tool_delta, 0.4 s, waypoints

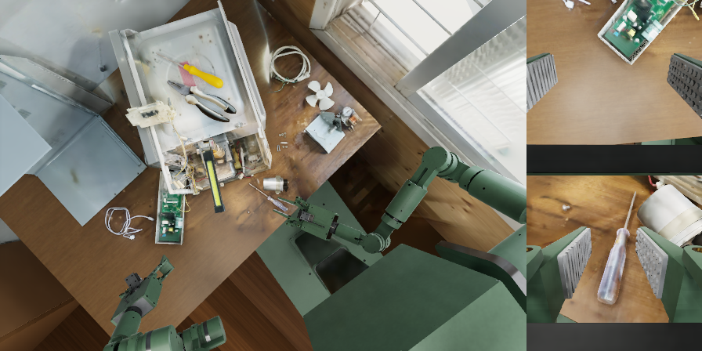R 63 1036 -53, -75 59 30, 37 0 93, 39. L -324 843 -226, -18 96 21, 79 1 61, 85. Camera 1083, 0 100 6, 100 0 0

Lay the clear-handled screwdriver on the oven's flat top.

R480501515500500500503
